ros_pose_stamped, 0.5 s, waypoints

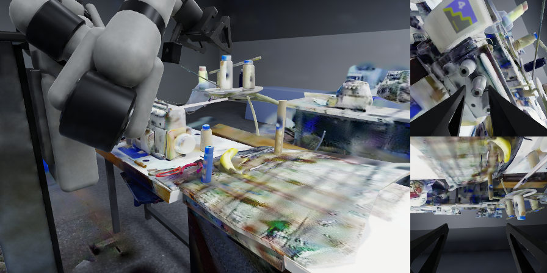R 275 -252 416, 78 2 -62, 0 100 4, 89. L 341 229 196, 92 24 -31, 39 -51 76, 34. Camera -171 -732 388, 63 73 -28, 76 -65 0
right_pose: {position: {x: 0.2747, y: -0.2516, z: 0.4162}, orientation: {x: 0.008, y: 0.900, z: 0.016, w: 0.435}}
right_gripper: {position: 0.0889}
left_pose: {position: {x: 0.3406, y: 0.2292, z: 0.1965}, orientation: {x: 0.670, y: 0.453, z: 0.555, w: 0.195}}
left_gripper: {position: 0.0342}

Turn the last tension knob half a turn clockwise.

left_pose: {position: {x: 0.3123, y: 0.2334, z: 0.2068}, orientation: {x: 0.605, y: 0.548, z: 0.525, w: 0.242}}
left_gripper: {position: 0.0349}
